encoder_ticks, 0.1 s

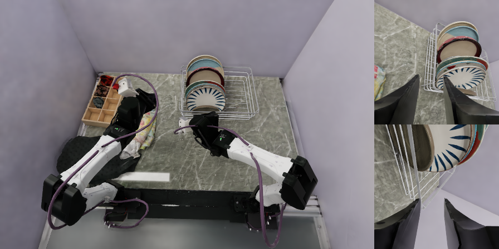R joints 52 84 62 -21 39 -60, 323 -92 222, 85 7 -52, 52 5 85, 35. L joints -24 68 50 5 -18 -41, 377 171 281, 97 -9 -21, 5 -80 59, 35. Camera -126 11 985, 47 0 -88, 3 -100 2
2642,3008,2752,1804,2497,1365,35,1769,2825,2617,2102,1839,1581,35

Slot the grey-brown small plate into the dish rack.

2661,2997,2768,1806,2496,1370,36,1769,2825,2617,2102,1839,1581,36
